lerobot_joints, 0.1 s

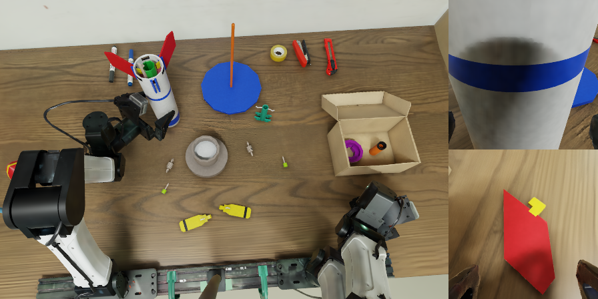R joints -35 56 8 -3 27 32, 131 -443 42, 18 -69 -70, -97 -23 -2, 68. L joints -1 117 43 63 42 7, 460 135 116, 72 -68 -15, -69 -73 0, 93. Camera 54 -25 835, 34 -2 -94, -7 -100 0
{"right_j1.pos": -34.9, "right_j2.pos": 56.0, "right_j3.pos": 7.9, "right_j4.pos": -3.3, "right_j5.pos": 27.3, "right_j6.pos": 31.7, "right_grip.pos": 70, "left_j1.pos": -1.2, "left_j2.pos": 116.7, "left_j3.pos": 42.9, "left_j4.pos": 63.3, "left_j5.pos": 42.4, "left_j6.pos": 7.1, "left_grip.pos": 96}

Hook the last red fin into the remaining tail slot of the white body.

{"right_j1.pos": -39.0, "right_j2.pos": 64.5, "right_j3.pos": 6.4, "right_j4.pos": 8.3, "right_j5.pos": 24.1, "right_j6.pos": 26.1, "right_grip.pos": 70, "left_j1.pos": -2.7, "left_j2.pos": 117.9, "left_j3.pos": 44.6, "left_j4.pos": 63.3, "left_j5.pos": 39.8, "left_j6.pos": 5.7, "left_grip.pos": 97}
